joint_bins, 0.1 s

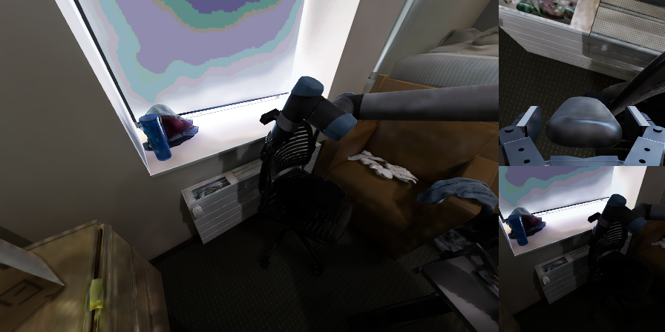R joints -140 -32 48 -126 -88 0, 612 694 104, 24 24 -94, 65 -76 -3, 66. Camera 119 874 488, 74 -15 -65, -18 -98 2

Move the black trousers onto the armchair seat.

128 128 127 129 128 128 199
